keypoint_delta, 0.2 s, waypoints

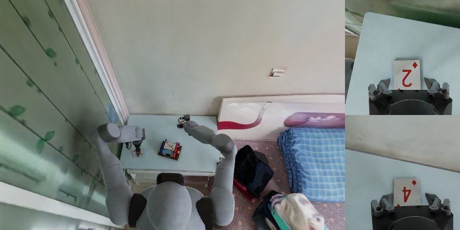R 65 1379 843, -15 80 59, 97 0 25, 76. L -298 1377 586, -13 99 -2, -18 0 98, 76. Camera 1396, -1 83 56, 100 2 0

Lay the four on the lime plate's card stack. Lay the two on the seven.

R496506502504500501496500499 L498506500501500496499500504
